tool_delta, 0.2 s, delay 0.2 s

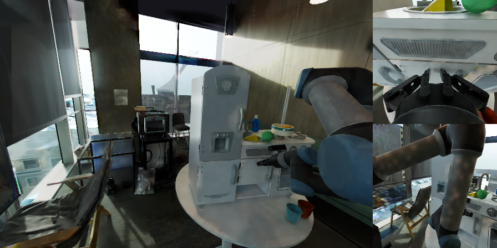R 470 421 777, -20 58 79, 97 0 24, 30. Camera 754, 1 23 97, 100 -3 0

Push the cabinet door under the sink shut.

R499500501500500500504
